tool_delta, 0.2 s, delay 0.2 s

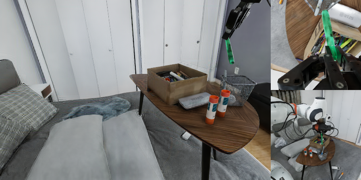R 342 61 570, -23 94 25, -73 0 -68, 16. Camera 335, -3 42 91, 100 6 0

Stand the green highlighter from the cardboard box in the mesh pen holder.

R560483501502478513484
